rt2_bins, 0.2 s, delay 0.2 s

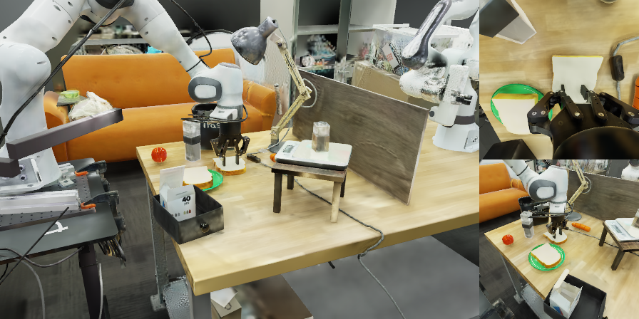R 620 -13 25, 0 0 -100, 99 -13 0, 44. Camera 103 -1239 576, 38 84 -38, 91 -41 0

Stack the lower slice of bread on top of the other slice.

0 130 130 128 128 128 128 129
